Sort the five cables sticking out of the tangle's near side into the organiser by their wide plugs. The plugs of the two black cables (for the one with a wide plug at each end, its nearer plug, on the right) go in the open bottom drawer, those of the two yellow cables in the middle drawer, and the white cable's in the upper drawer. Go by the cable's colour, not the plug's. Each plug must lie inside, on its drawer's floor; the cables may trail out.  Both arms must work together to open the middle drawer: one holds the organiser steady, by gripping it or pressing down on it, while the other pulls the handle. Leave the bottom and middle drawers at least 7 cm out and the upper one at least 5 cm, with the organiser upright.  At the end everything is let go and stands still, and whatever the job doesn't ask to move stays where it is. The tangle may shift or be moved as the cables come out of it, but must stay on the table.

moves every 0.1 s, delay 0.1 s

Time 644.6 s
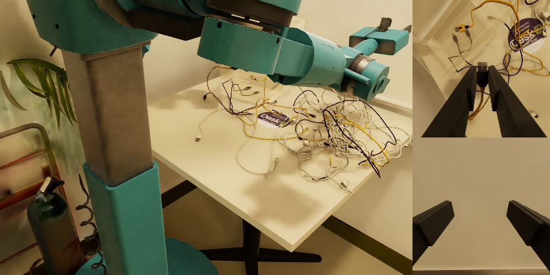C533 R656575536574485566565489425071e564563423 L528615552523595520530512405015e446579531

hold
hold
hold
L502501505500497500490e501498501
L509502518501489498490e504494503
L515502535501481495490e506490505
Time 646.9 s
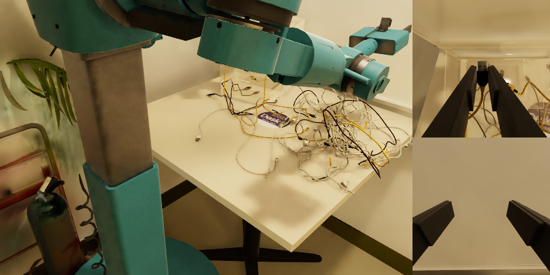C533 R656575536574485566565489425071e564563423 L539622588524589539585500447015e450569536

L498512502
L499512500
L500513500
L500514500e498498506
L499512500e497497508
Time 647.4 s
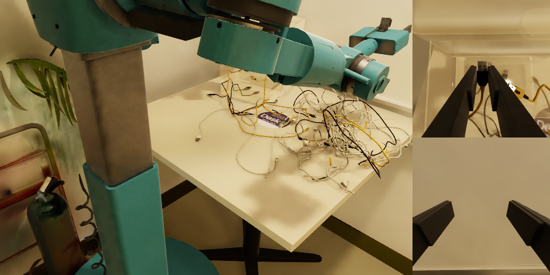C533 R656575536574485566565489425071e564563423 L539629589524589539585500447015e449570539

L498508501
L500507500
L500503500500500500518
L500501500500500501518
L500500500500500500511
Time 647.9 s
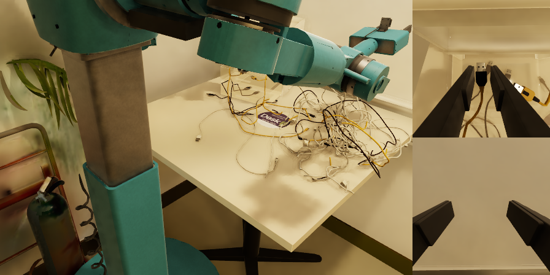C533 R656575536574485566565489425071e564563423 L539633589524589539585501447026e448570541

hold
hold
hold
L501494500502500499505
L502488499504500498505
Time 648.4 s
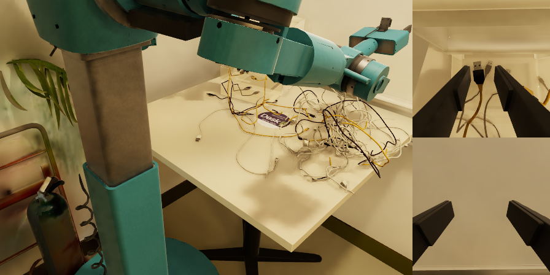C533 R656575536574485566565489425071e564563423 L539632589524588540585501447033e448570541

L502488498503500498500e495500508
L502488497503500498500e495498509
L502488500504500498500
L504490497506500496509
L506490495509500494509
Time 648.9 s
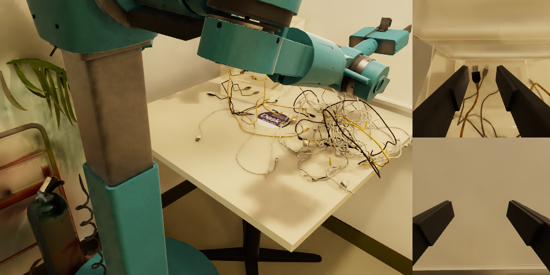C533 R656575536574485566565489425071e564563423 L541625588528584546585501447039e445571542

L505492494509500495500
L505492494509500495509
L506491493510501493509e492512497
L505492494509501494500
L505492495509500495509
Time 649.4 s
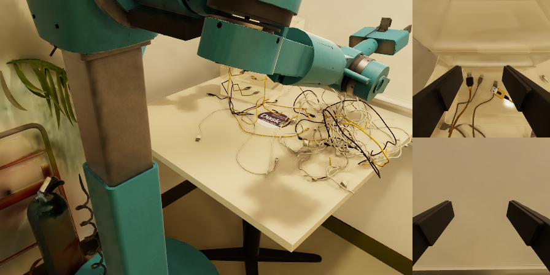C533 R656575536574485566565489425071e564563423 L544619585537570561585501447054e441578540

L506490494510500494509
L505492494509500494500
L506492494509500494509e496514484
L506490493511501494509e497515481
L505493492509500495500
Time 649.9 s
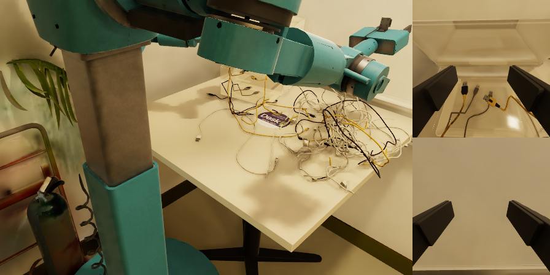C533 R656575536574485566565489425071e564563423 L548613583545552573585501447070e440583535

L502498496504500498500
hold
hold
hold
L503503504
L506506508
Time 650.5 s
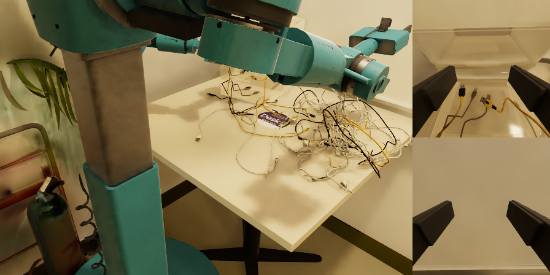C533 R656575536574485566565489425071e564563423 L549613581546546576585502447071e439585532

L506506510
L504504507
L504503506e502501494
L504504507e503501494
L504505507
